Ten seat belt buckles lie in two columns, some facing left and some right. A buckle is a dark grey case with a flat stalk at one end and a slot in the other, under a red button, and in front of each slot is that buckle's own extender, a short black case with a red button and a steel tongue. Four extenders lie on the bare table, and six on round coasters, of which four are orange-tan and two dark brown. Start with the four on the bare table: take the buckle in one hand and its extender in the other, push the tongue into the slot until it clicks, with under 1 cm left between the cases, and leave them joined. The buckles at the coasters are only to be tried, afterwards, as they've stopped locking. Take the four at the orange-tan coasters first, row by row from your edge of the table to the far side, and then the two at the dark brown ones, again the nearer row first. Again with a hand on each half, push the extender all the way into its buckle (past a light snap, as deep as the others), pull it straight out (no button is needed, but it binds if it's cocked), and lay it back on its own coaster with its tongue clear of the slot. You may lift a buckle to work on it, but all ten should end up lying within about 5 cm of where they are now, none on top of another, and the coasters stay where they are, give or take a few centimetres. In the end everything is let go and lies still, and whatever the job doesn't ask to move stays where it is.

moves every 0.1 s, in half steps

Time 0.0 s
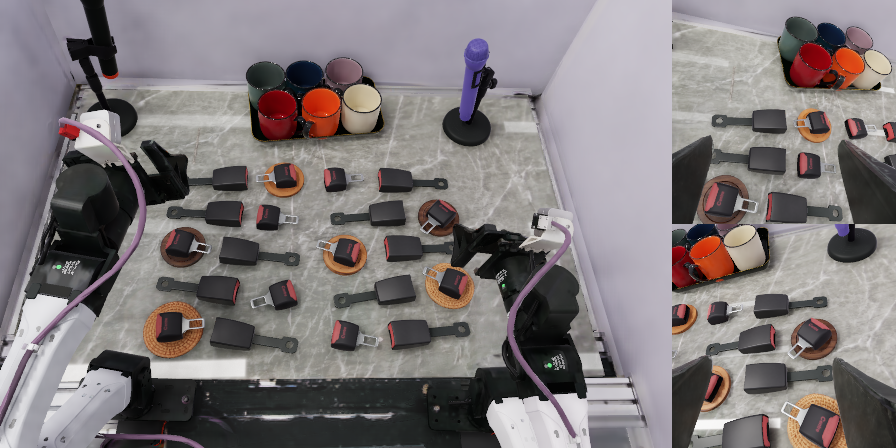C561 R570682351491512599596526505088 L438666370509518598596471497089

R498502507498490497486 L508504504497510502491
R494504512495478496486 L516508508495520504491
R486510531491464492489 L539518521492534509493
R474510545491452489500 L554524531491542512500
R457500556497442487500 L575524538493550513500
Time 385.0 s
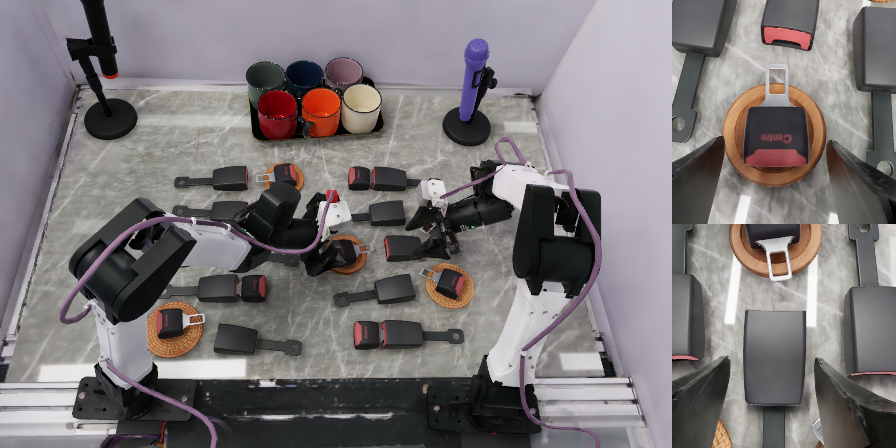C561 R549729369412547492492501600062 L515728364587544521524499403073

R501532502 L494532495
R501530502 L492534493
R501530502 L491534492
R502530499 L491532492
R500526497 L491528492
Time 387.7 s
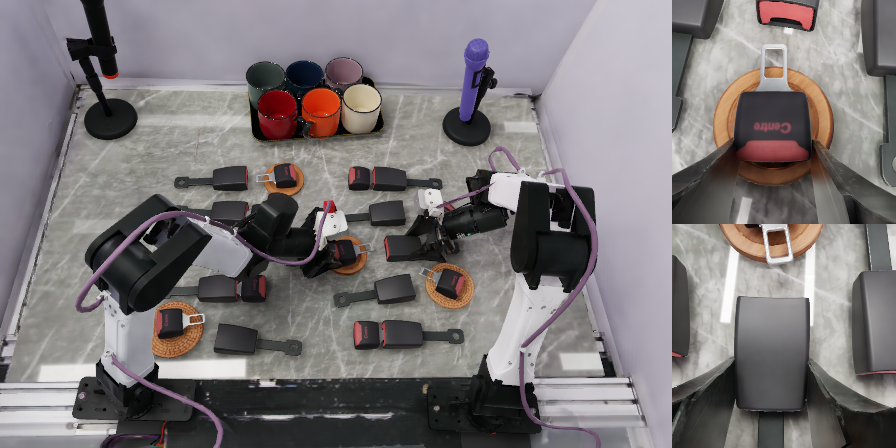C561 R549735369412547493492500600049 L514735363587544521524500403050

R500500500500500497460 L497500500498500501460
R501482502 L498484501
R500466503 L500468503
R492426496493502501490 L498436494494502502490
R484388492488504501490 L497406490487504503490
R471360482476510506490 L490388477478508502490
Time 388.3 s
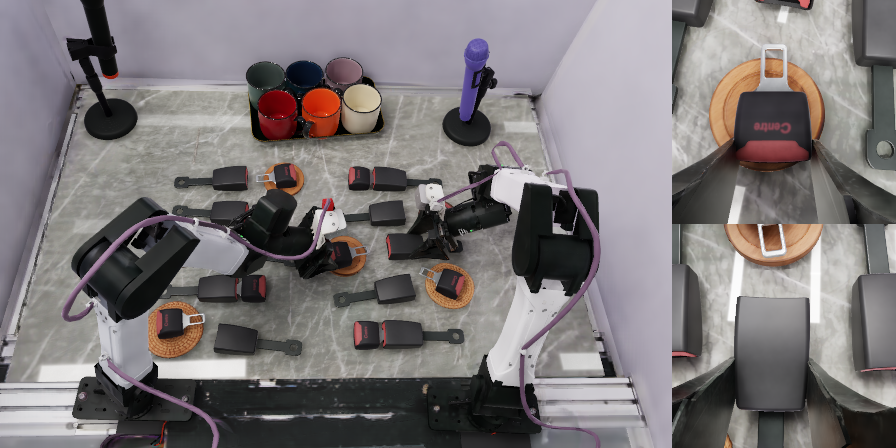C561 R549729368413549492493504600049 L512731361586548519523496403050

R460350468469514509490 L486378468470512498490
R451366450459516512490 L476396453463512498490
R448382439451518515490 L468418436454514500490
R457410455459516516490 L477442444462510499490
R457412455461516518490 L478440442459510499490
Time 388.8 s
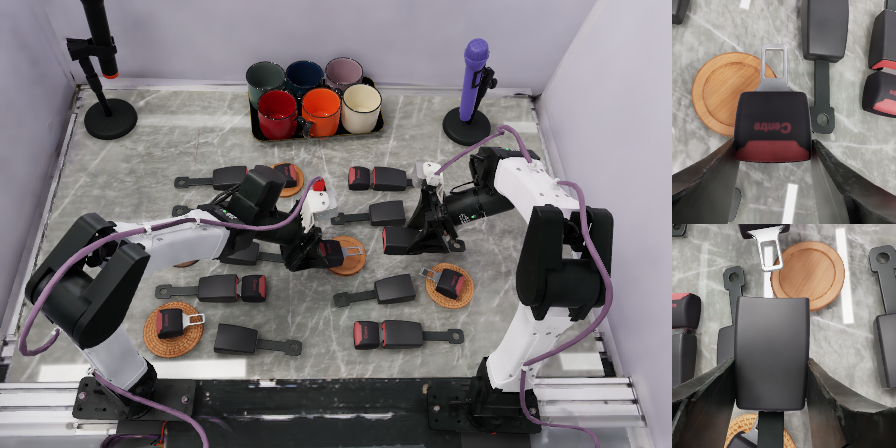C561 R544712361412547489501523597049 L506719355585552505519478404050

R455408451459516519490 L476430440459510496490
R449400441455516520490 L473414435455510494490
R445392432450516521490 L470404432453510491490
R445396426447516520490 L471402426450510491490
R447400422443516521490 L469404420445510492490
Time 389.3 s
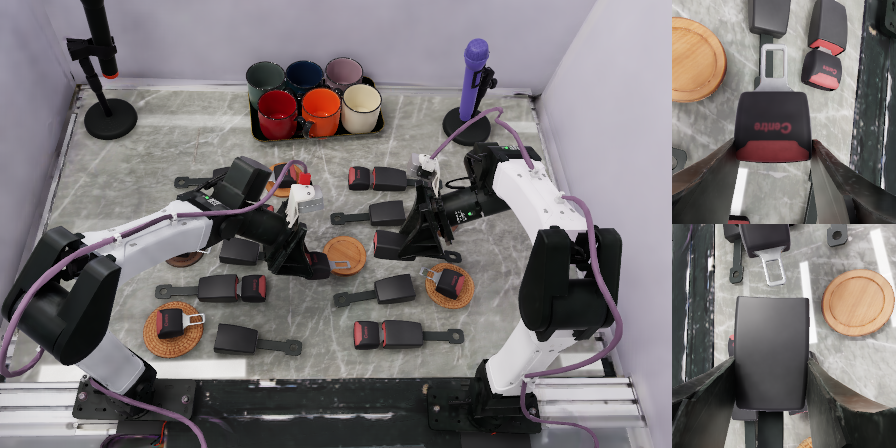C561 R538700352410541487507545589049 L500711345585551489516455412050

R448406419440514521490 L469404418443508491490
R449408418439512519490 L468398416443508491490
R450408420441508518490 L471394416443508488490
R452406418441506518490 L471390416442508487490
R456406420441506518490 L472386418442506487490
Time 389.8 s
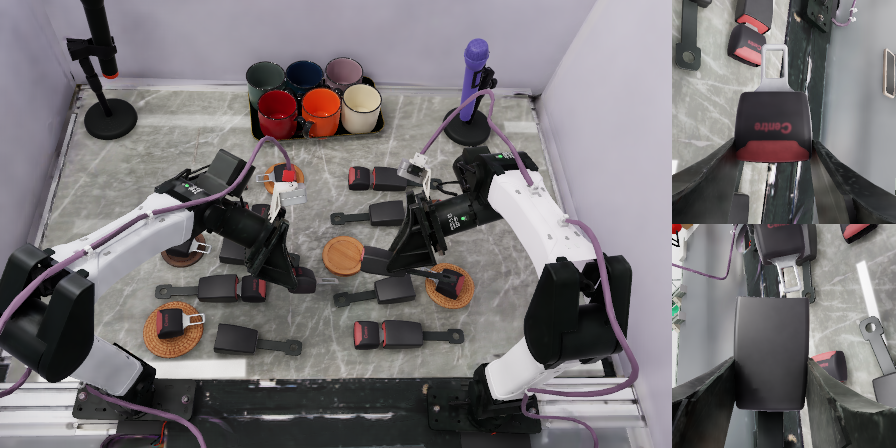C561 R530688338408533480509570571049 L493699333586544473513431429050

R458408419441504518490 L473384420439506486490
R460408419442502517490 L476378423441506485490
R462408421441498515490 L476376423439504484490
R460410425441494515490 L481374426439506484490
R459410428440492514490 L486372430439506484490
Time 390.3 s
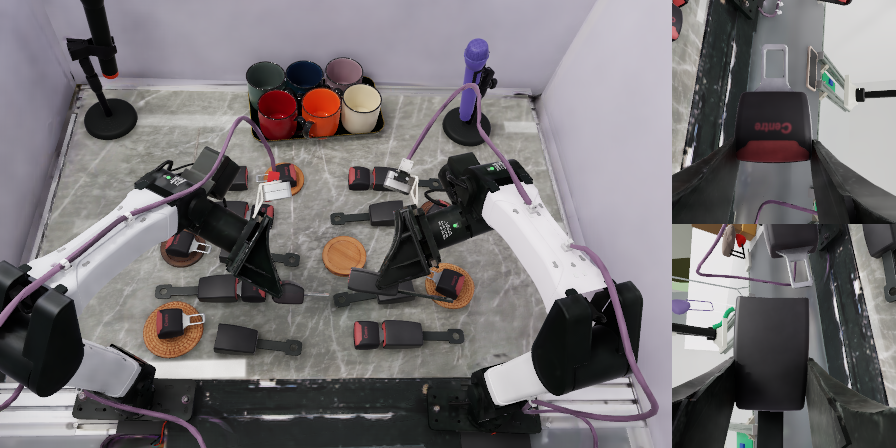C561 R524677325408524470507588547049 L489685323587530461509413452050

R461412434441488512490 L491368439439508484490
R465410436443488511490 L492370443439508484490
R474418447453490511490 L490384452448506485490
R479424460461494512490 L491400459455506487490
R487436477474498512490 L493424468465504491490
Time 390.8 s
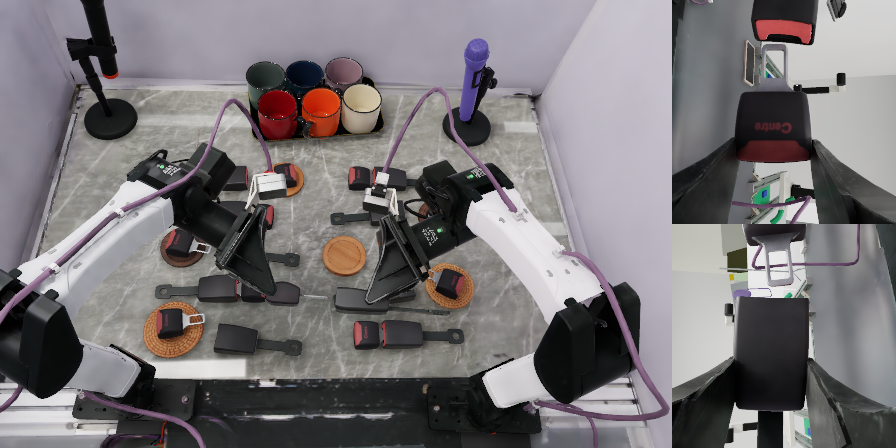C561 R519670315410516458507597522049 L488671317588515454504403475050

R492444486485500514490 L496438475475504491490
R494452492491500515490 L499452483483502491490
R495456494494500515490 L499458486487502493490
R495458494497500515490 L499460486488502491490
R495462496498500517490 L499462486491504492490
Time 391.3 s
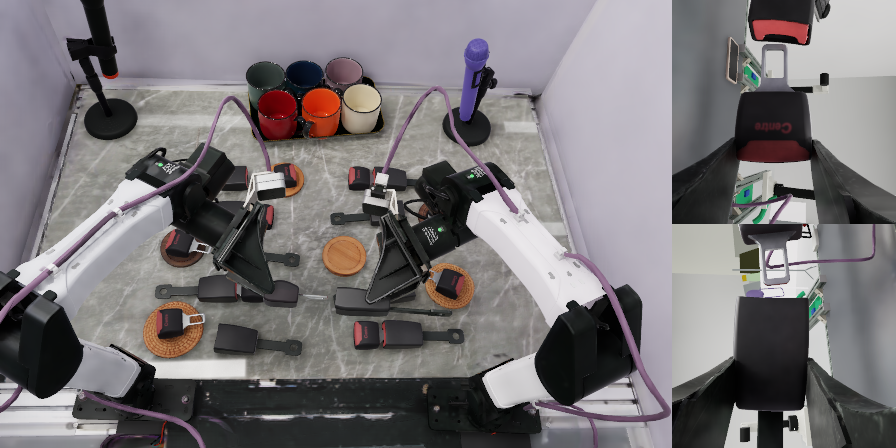C561 R519667314410513458506598517049 L487668316588512453503402481050

R493468498499500516490 L500464487493502491490
R496476498499500511490 L500472490495502494490
R497488500499500506490 L499484493
R498494501 L500492497
hold
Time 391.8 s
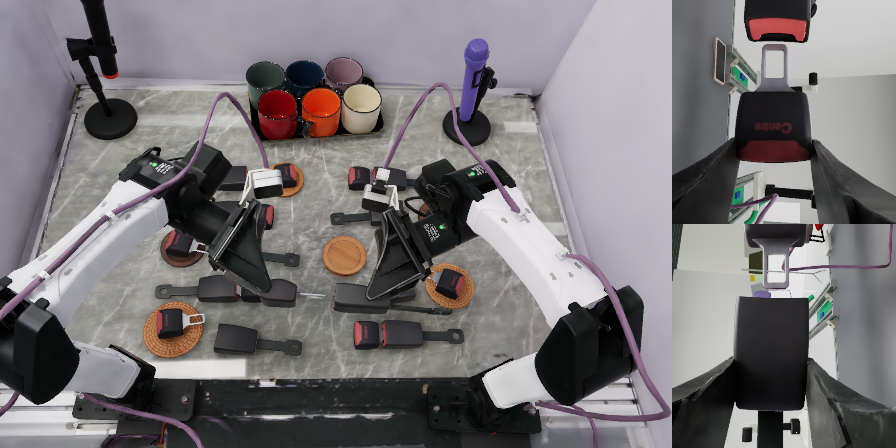C561 R518663314410508457501599516049 L487664314588509453501401483050

hold
hold
hold
hold
hold
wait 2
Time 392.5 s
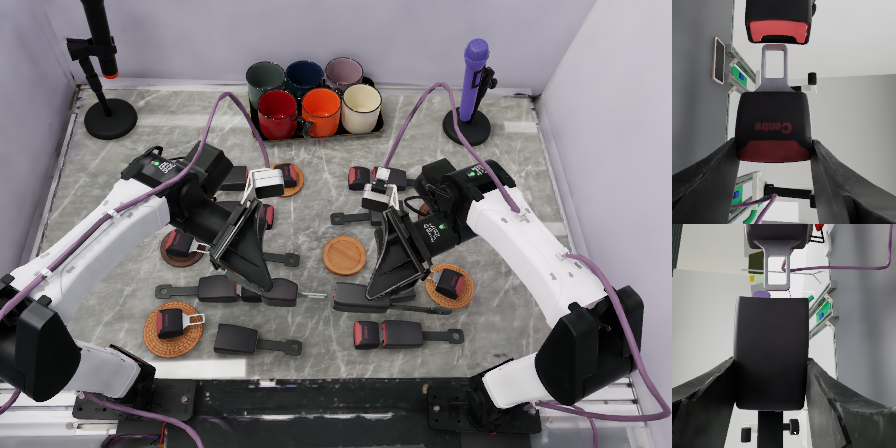C561 R518663314410508458501599517049 L487664315588508453501401484050

hold
hold
R498502501501500502490 L503498500503502498490
R497502502503498500490 L506498501
R495502506504498502490 L508498504503502498490
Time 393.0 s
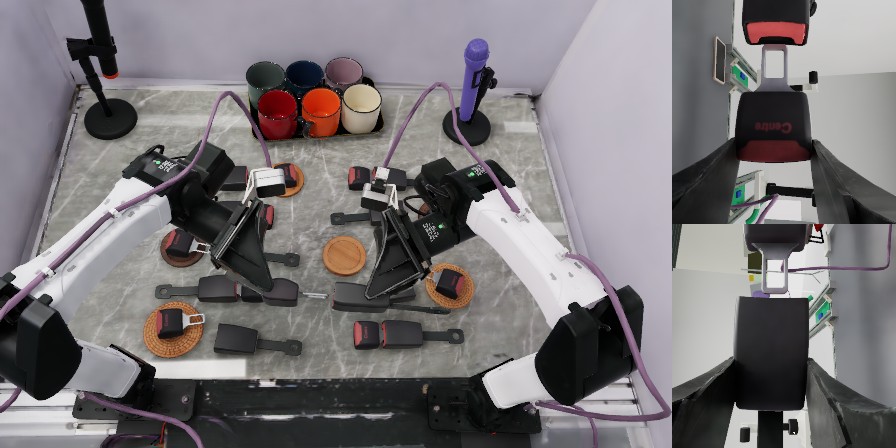C561 R518663314410508457500598517049 L488664314587508452500402483050

R493504508 L508502507503500498490
R491508515506500501490 L510504513507498499490
R491512517510500500490 L512506516510498500490
R489514521514500502490 L516510518514498502490
R489516521517500499490 L518514517515498503490
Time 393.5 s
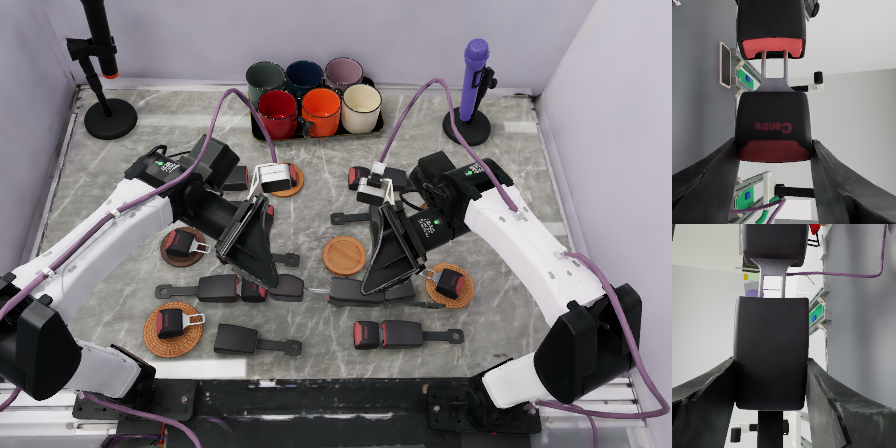C561 R516664316410508457498598522049 L490663316587508452497402478050

R491516517514500499490 L514514515514498505490
R491516515514500499490 L514518515515496506490
R491518515515500496490 L513522517515494509490
R493518513515500496490 L513522517516494511490
R494520512515500496490 L512524516514494512490
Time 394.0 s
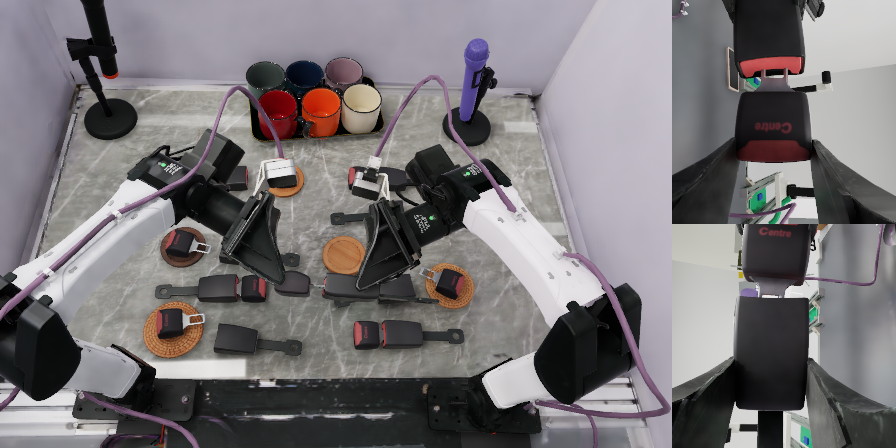C561 R515664318410507457496597525049 L492664318587509452495404473050

R494518512515500496490 L513524513513494510490
R493518511516500498490 L514524515515494509490
R491516512517500499490 L515524516516494508490
R491516512518500501490 L514524515516494508490
R491518512517498499490 L514526515516496508490
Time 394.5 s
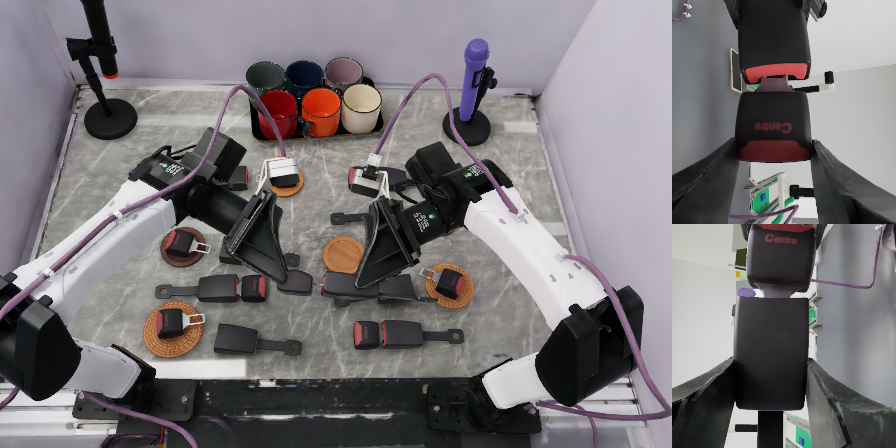C561 R514663318410507457494596528049 L492664318587509452495404472050

R491520512516498501490 L514528515517494509490
R491522512514498499490 L512528516517494509490
R491522512514500499490 L512528516517494509490
R491522512513500497490 L512528516517494509490
R491522512513500497490 L512528516517494509490
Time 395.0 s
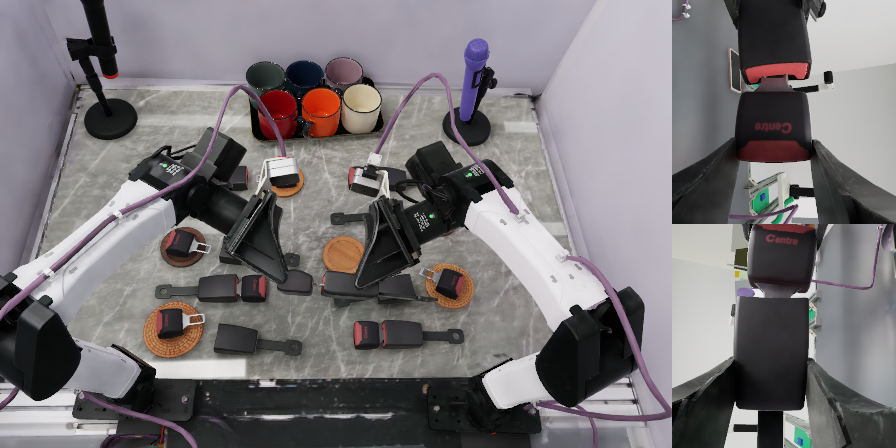C561 R514663318410507457494596528049 L492663318587509451495404472050

R491522512514498499490 L512528516517494509490
R491524512514498499490 L512530516517494509490
R491524512514498499490 L512530516519494511490
R491524512513500497490 L512530516519494511490
R491524512513500497490 L512530516517494509490
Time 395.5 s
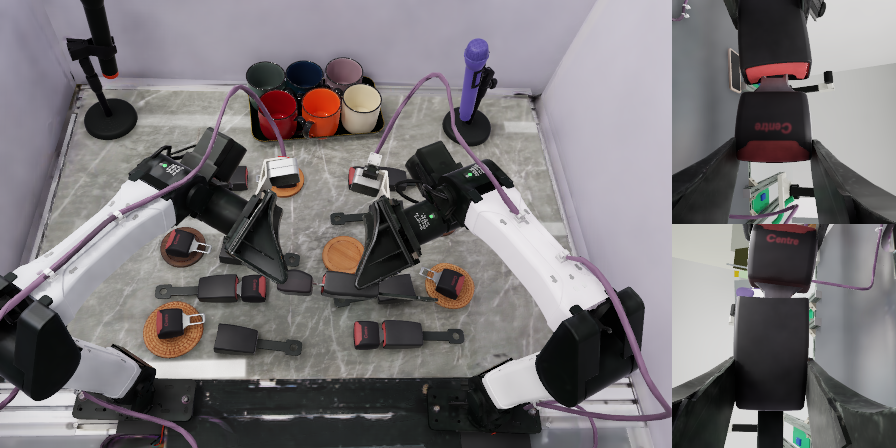C561 R514663318410507457494596528049 L492663318587509451494404472050

R491524512513500497490 L512530516517494509490
R491524512514498499490 L512530516519494511490
R491524512514498499490 L513530517519494511490
R491524512514498499490 L513530517519494511490
R491524512512500499490 L513530517519494511490
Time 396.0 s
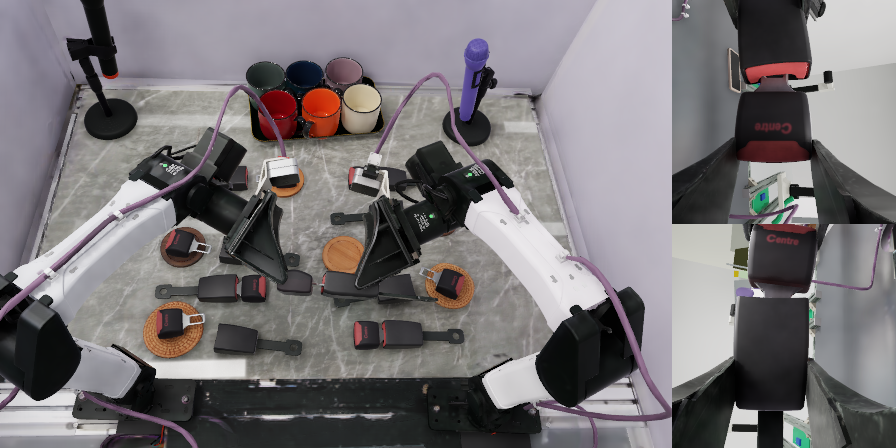C561 R514663318410507457494596529049 L492663318587509451495404473050

R491522512512500499490 L513528517519494511490
R491522512512500499490 L513528517519494511490
R491524512514498499490 L513528517519494511490
R491524512514498499490 L513530517519494511490
R491524512514498499490 L513530517519494511490
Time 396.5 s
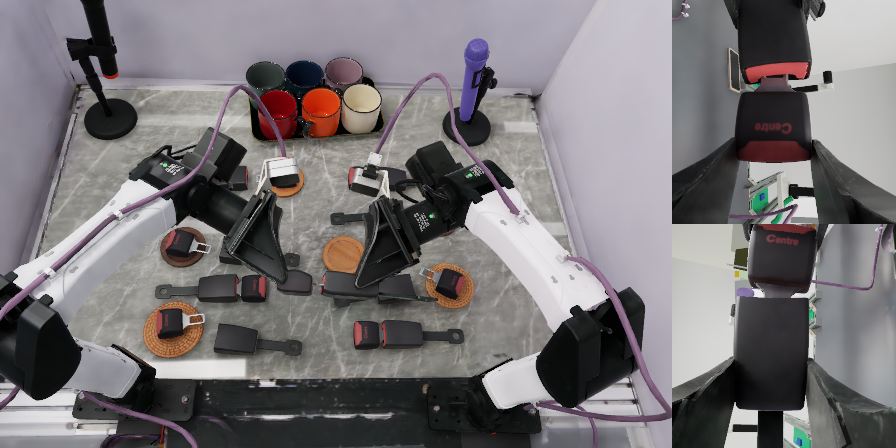C561 R514663318410507457494596528049 L492663318587509451495404473050

R491522512513500497490 L513528517519494511490
R491522512513500497490 L513528517519494511490
R491522512513500497490 L513528517520494510490
R491522512514498499490 L513528517519494511490
R491524512514498499490 L513530517519494511490
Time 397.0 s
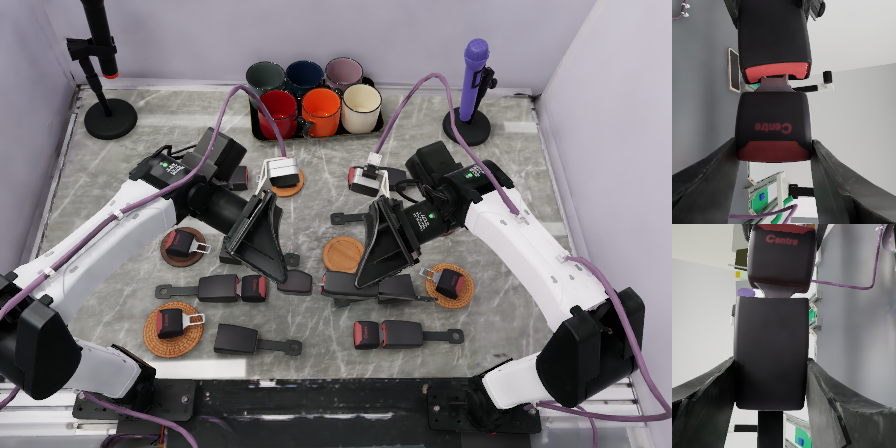C561 R514663318410507457494596528049 L492663318587509451495404473050

R491524512514498499490 L513530517519494511490
R491522512513500497490 L513528517520494510490
R491522512513500497490 L513528517519494508490
R491522512513500497490 L513528517519494508490
R491522512514498499490 L513528517520494510490
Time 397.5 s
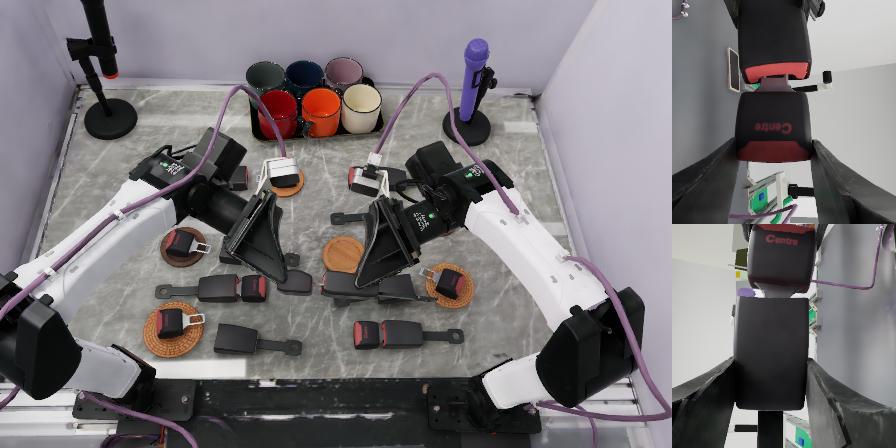C561 R514663318410507457494596528049 L492663318587509451495404473050

R491524512514498499490 L513530517520494510490
R491524512514498499490 L513530517520494510490
R491524512513500497490 L513530517520494510490
R491524512513500497490 L513528517520494510490
R491524512513500497490 L513528517520494510490
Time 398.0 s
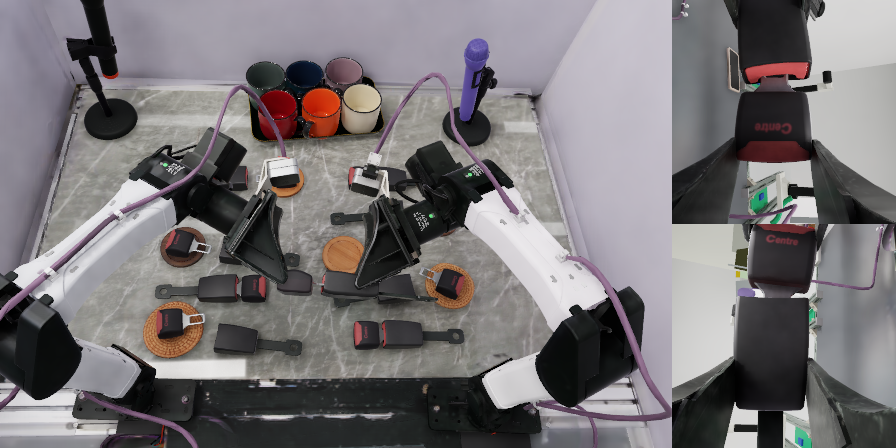C561 R514663318410507457494596528049 L492663318587509451495404473050

R491524512514498499490 L513528517520494510490
R491524512514498499490 L513530517520494510490
R491524512514498499490 L513530517520494510490
R491524512513500497490 L513530517520494510490
R491524512513500497490 L513530517520494510490
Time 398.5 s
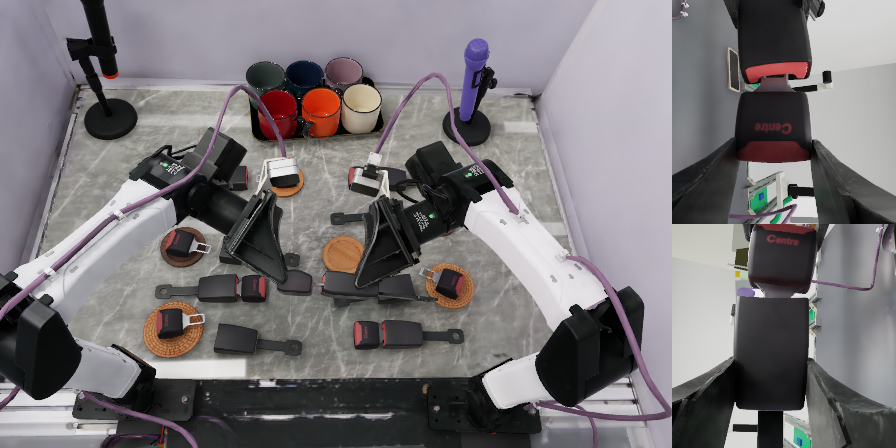C561 R514663318410507457494596528049 L492663318587509451495404473050

R491524512513500497490 L513530517520494510490
R491524512514500499490 L513530517520494510490
R491524512514498499490 L513530517520494510490
R491524512514498499490 L513530517520494510490
R493524511514498499490 L513530517520494510490
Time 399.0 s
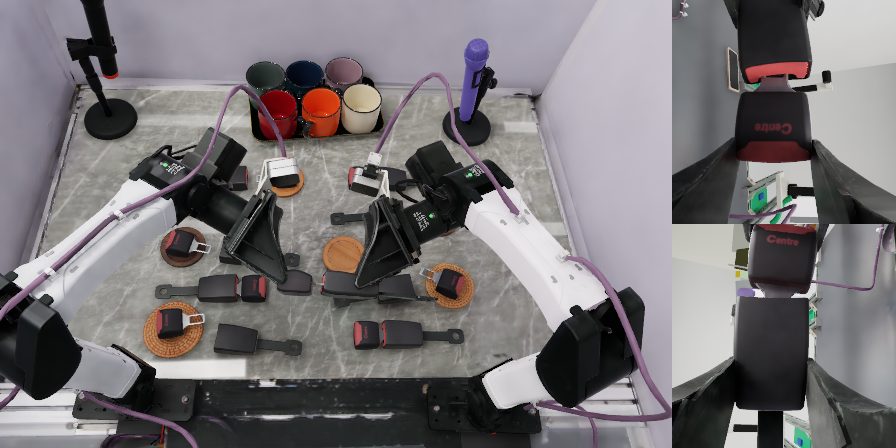C561 R514663318410507457494596528049 L492663318587509451495404473050

R491524512513500497490 L513530517520494510490
R491524512513500497490 L513530517520494510490
R491524512513500497490 L513530517520494510490
R491524512514500499490 L513530517520494510490
R491526512514498499490 L513530517520494510490
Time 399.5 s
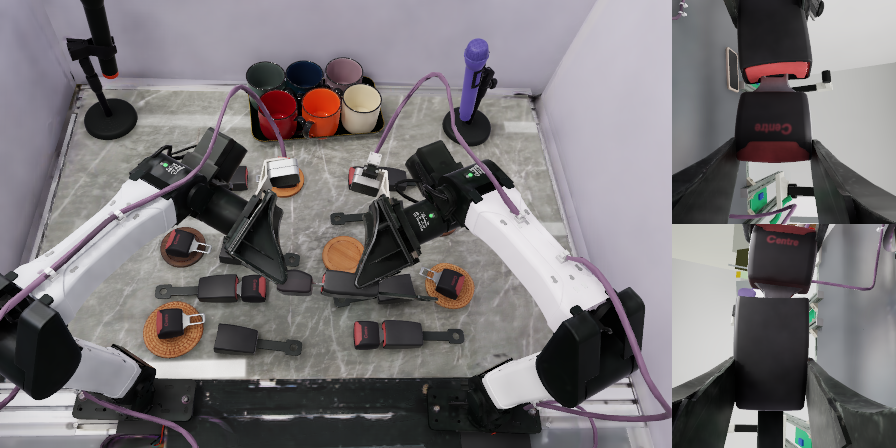C561 R514663318410507457494596528049 L492663318587509451495404473050

R491526512514498499490 L513530517520494510490
R495528504508498491490 L511532511514494515490
R497530500501500484490 L511532507511494517490
R498530497501500482490 L509532505509494518490
R497530500502500483490 L508532507509494518490
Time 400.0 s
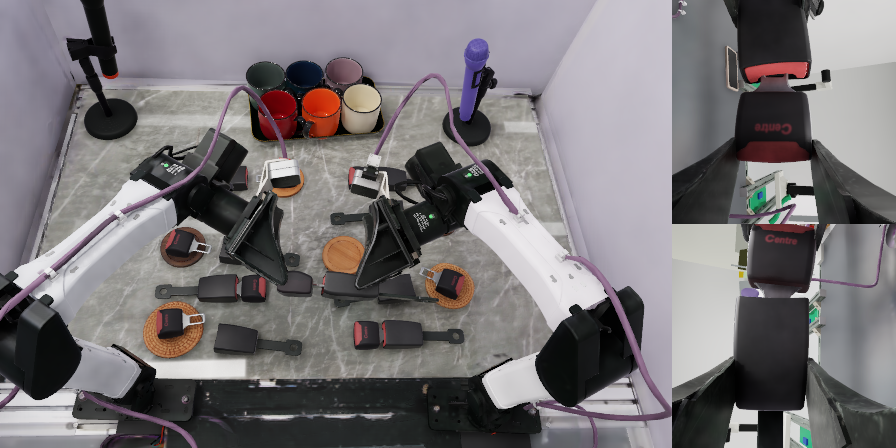C561 R514663318410507457495597525049 L492663317586509451495404474050

R497528500505500486490 L508530507509494518490
R494524502507498489490 L512528509511494514490
R492520503508498494490 L513526510513496510490
R491516505510498497490 L516524511515496509490
R488514507513496500490 L517524512518498507490
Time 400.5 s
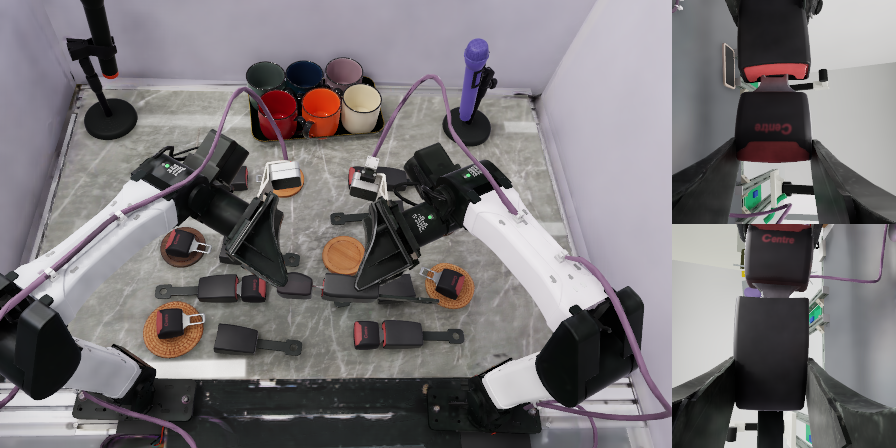C561 R514663317410507456497597523049 L492663317586509450496403476050

R486514508514496502490 L518524514519498505490
R486514508515496503490 L519526515521498504490
R486514511515496503490 L521526517519498505490
R486514511515496503490 L521526517519498505490
R486514511515496503490 L521526517519498505490
R486514511515496503490 L519526515522498506490
R486514511515496503490 L519526515522498506490
R486514511515496503490 L519526515522498506490
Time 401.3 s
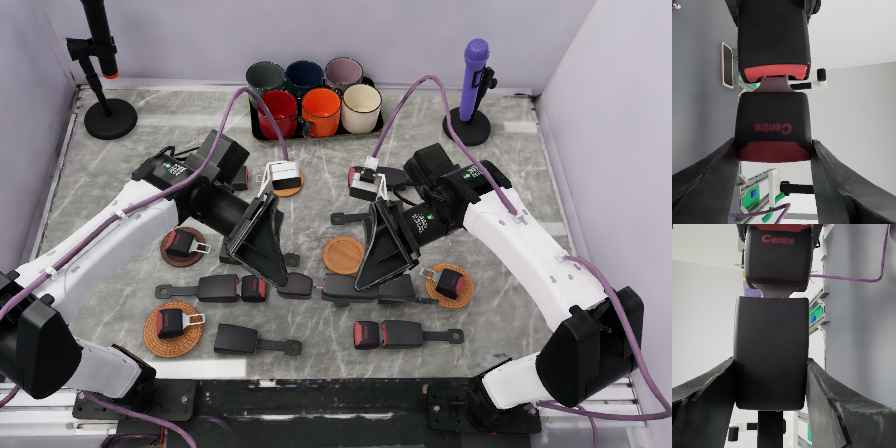C561 R514663317410507456497597522049 L492663317586508450496403477050

R486514511515496503490 L519526515522496506490
R486514511515496503490 L521526517522496506490
R486514511515496503490 L521526517522496506490
R486514511515496503490 L521526517522496506490
R486514511515496503490 L521526517524498504490
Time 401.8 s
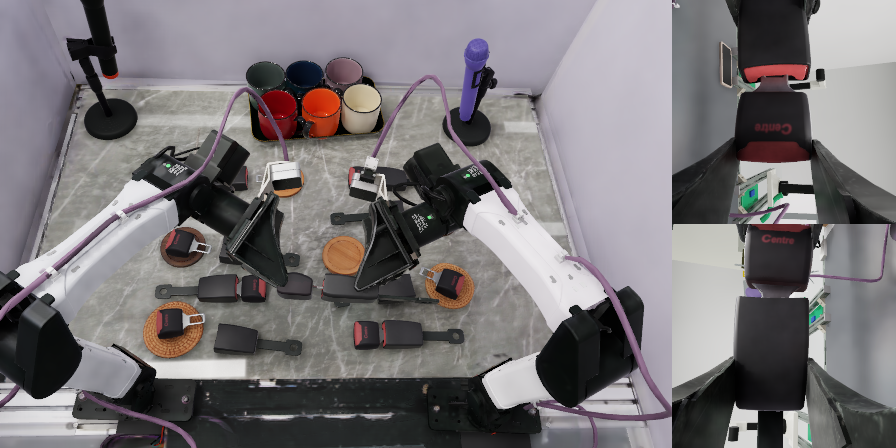C561 R514663317410507456497597522049 L492663317586508450496403477050

R486514511515496503490 L521526517524498504490
R486514511515496503490 L521526517524496504490
R486516511514496502490 L521528517523496507490
R486516511514496499490 L523530517523496507490
R484516512514496502490 L525530519526496508490
R481514512516494505490 L526532520528498506490
R478514514518494507490 L529532521529498505490
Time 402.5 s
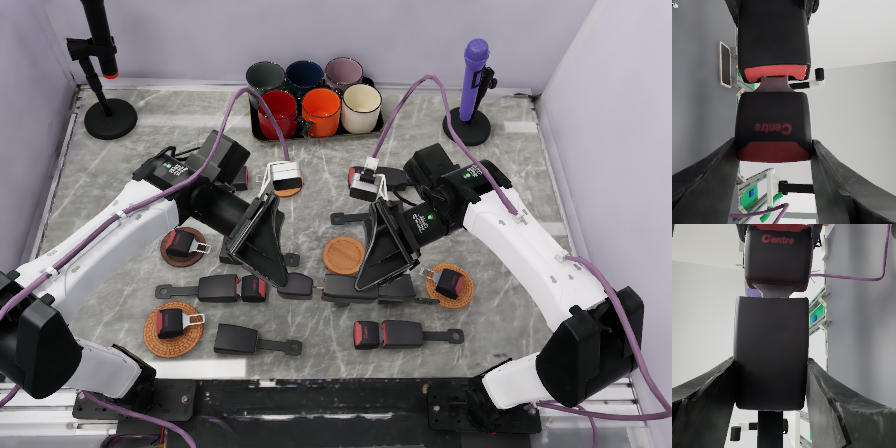C561 R514662317411507456497598522049 L493663316586508449496403478050

R477514516519494508490 L531534524531498504490
R477514516519494508490 L531532524531496504490
R478514517522494508490 L531534524531496504490
R479516516523494510490 L531534524531496504490
R482516516519496508490 L526534523526494508490
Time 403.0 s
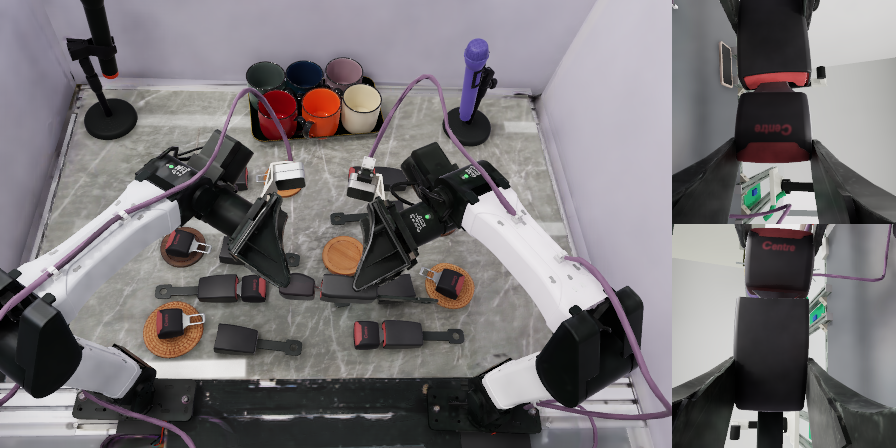C561 R513662317411507455497598522049 L493663316585508448495403476051

R482514516519496508490 L524534524528494506490
R482516516519496508490 L524534524528494506490
R482516516519496508490 L524534524528494506490
R482516516519496508490 L524534524528494506490
R482516516519496508490 L524534524528494506490
R482516516521496507490 L526534523528494506490
R482516516521496507490 L524534524528494506490
R482516516521496507490 L524534524528494506490
R482516516521496507490 L524534524528494506490
R500500500500500500490 L500500500500500500490
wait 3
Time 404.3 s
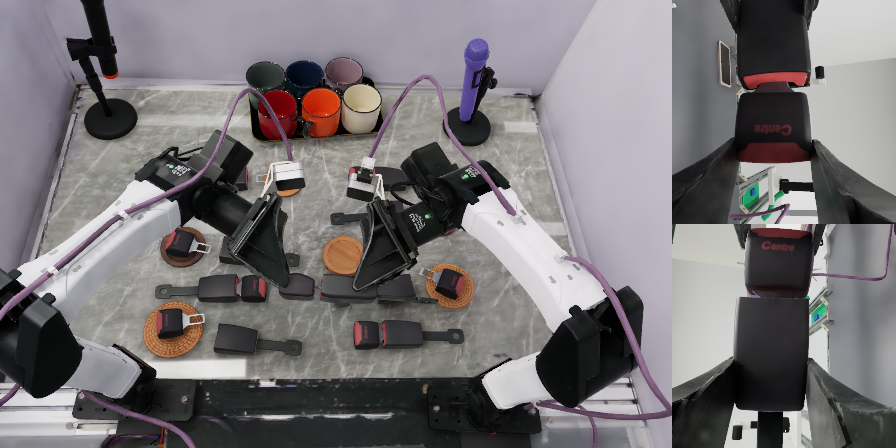C561 R513662316411507455497598521049 L493663316585508448495403477050

R500510510505504496490 L502510509505496504490
R502520519508506491490 L505518516507492509490
R505520516507508489490 L501514514505492509490
R509518511506508488490 L497512512500492510490
R511518507502508486490 L492508509497492510490
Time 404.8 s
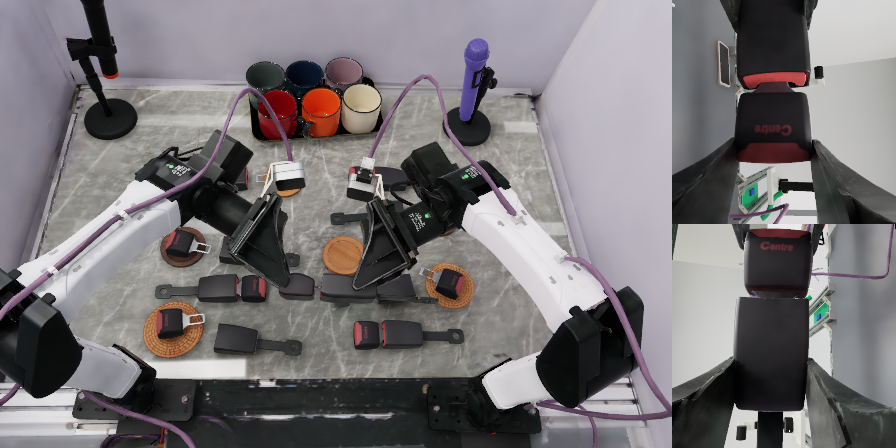C561 R513662317411507455499598519049 L493663316585507448495403477050

R515518503501508484490 L488504504493492511490
R518516501498508484490 L486500501490492510490
R520516500495510484490 L482496499487492510490
R523514497491510482490 L478492497483492508490
R526512495487512480490 L475488494479492509490
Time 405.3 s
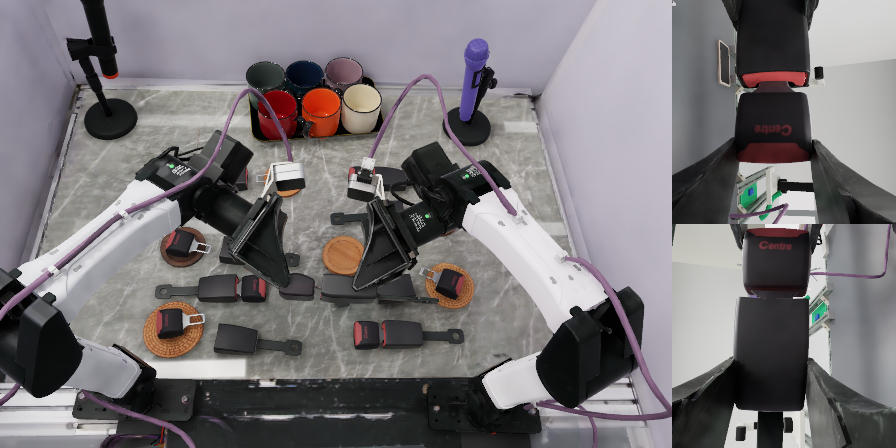C561 R513662317411509455500598520049 L493663316585508448496403478050

R526512495488512481490 L474486492479492509490
R528510494487512480490 L471484492476492508490
R528510491484512479490 L470482490475492507490
R528510491484512479490 L470482490475492507490
R528510491484512479490 L471482492474492505490
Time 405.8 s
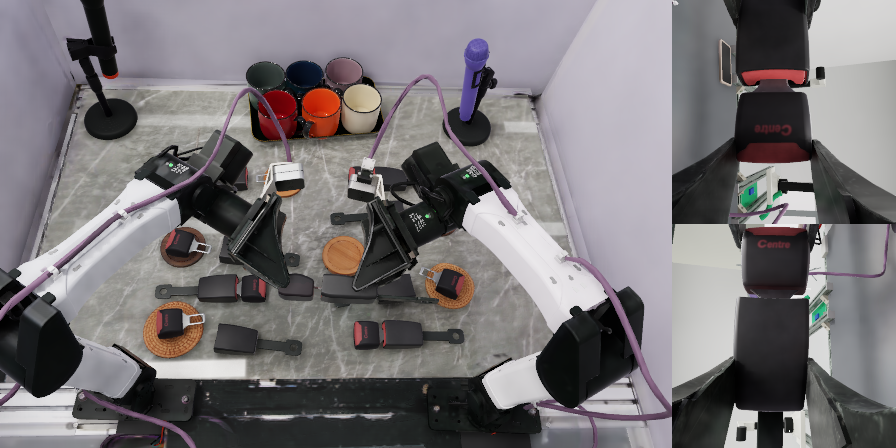C561 R514662317411509456500598519049 L493663316585509449497403478050

R528510491485512481490 L473482491474492505490
R528510491487512480490 L474482492475492507490
R518514491492506483490 L483486491486496501490
R509520495495502486490 L489490493489498499490
R503518500497500492490 L495496496490500497490
